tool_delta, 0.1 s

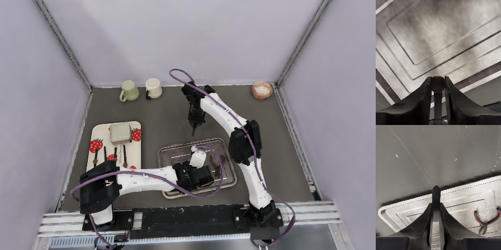R 46 816 514, 0 97 24, 98 5 -18, 9. L 18 856 264, 12 83 54, 94 8 -33, 19. Camera 918, 1 85 53, 100 -1 0

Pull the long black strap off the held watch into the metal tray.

R498500501500498500491 L500500500500500500481
